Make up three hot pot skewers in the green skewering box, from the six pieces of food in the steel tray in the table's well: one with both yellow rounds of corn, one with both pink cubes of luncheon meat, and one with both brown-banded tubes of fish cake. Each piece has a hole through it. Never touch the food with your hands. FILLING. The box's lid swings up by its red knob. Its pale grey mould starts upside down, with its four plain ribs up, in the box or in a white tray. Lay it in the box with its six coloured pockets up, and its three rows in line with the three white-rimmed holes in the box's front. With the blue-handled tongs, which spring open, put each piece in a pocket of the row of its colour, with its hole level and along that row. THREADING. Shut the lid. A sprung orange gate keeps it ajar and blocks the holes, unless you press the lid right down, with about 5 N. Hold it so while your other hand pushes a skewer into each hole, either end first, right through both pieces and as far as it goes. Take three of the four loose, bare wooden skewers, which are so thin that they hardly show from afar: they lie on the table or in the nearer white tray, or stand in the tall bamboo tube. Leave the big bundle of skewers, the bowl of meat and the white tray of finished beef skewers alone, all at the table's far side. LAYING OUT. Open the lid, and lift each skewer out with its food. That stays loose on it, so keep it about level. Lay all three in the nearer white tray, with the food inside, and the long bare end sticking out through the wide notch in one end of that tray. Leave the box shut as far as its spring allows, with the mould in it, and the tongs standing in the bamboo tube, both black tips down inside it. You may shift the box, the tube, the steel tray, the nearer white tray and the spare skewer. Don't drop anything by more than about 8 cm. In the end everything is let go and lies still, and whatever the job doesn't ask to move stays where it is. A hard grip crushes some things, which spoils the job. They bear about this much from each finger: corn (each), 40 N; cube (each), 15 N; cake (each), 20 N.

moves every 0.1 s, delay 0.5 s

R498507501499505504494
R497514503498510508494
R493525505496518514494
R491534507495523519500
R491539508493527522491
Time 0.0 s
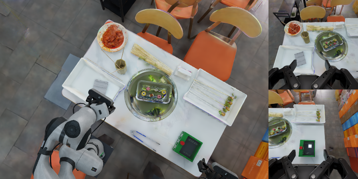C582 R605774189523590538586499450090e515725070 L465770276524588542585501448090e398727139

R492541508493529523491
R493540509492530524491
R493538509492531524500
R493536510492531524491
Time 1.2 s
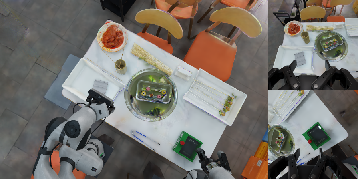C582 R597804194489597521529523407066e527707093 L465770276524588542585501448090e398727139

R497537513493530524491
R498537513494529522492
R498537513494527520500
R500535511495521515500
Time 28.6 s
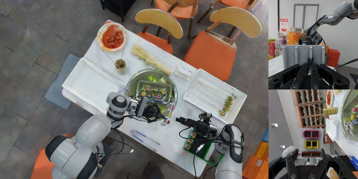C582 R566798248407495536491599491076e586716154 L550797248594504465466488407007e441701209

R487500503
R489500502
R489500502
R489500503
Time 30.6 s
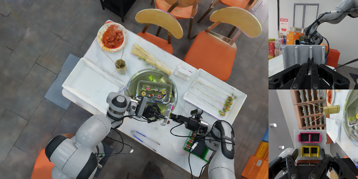C582 R553798253407496536492599491076e582714155 L550797248593504465465488407007e441701209

R500500500499499501481
hold
hold
hold
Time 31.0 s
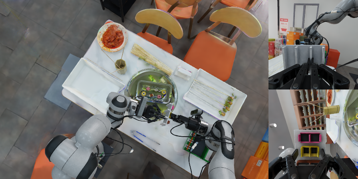C582 R554798253407496536492599491075e582714155 L550797248593504465465488407007e441701209

hold
hold
hold
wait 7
L500501500501500500524
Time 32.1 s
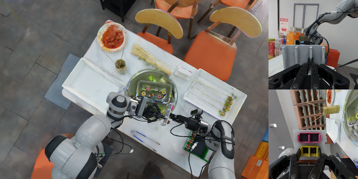C582 R554798253407495536491599490058e582715156 L550796248593504465465488407007e440701209

L500501500501500500524
L500502500501500500524
L500502500501500500511
R501502500
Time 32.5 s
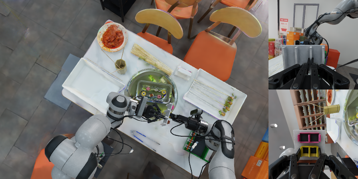C582 R554798253407495535491599490058e582715156 L550796248593504465465488407007e440701209

R501502500
R502502500
R502502500
R502502501
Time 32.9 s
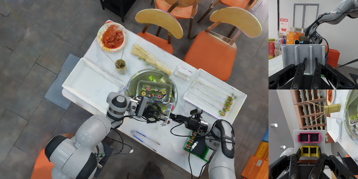C582 R553798253406494534490599490058e582715156 L550796248593504465465488407031e440701209

R501502500
R501501500
L492501503
L484500506
R509500496 L472499510
R518501492501501499500 L463497514
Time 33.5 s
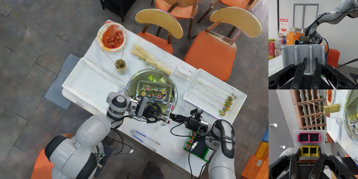C582 R553798253406495534491599489058e582715156 L550796248593504465465489407031e440701209

R530508483498501491500 L462494513
R539514475495500483500 L464489510498499497500
R543519468492500475500 L470487506498500496500
R543520465489501470500 L475487503498500496500
